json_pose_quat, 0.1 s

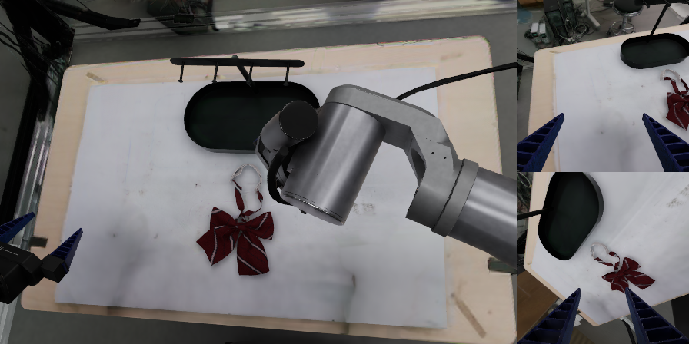R 329 -66 201, 23 34 -91, -74 -55 -39, 59. L 241 322 202, 79 -20 -58, -25 -97 0, 103. Camera 149 -198 859, 26 23 -94, 6 -97 -22
{"right": {"position": [0.329, -0.066, 0.201], "rotation": [0.208, -0.879, 0.429, -0.027], "gripper": 0.059}, "left": {"position": [0.241, 0.322, 0.202], "rotation": [0.058, 0.882, -0.112, 0.454], "gripper": 0.103}}

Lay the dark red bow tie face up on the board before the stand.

{"right": {"position": [0.329, -0.069, 0.202], "rotation": [0.208, -0.877, 0.433, -0.034], "gripper": 0.060}}
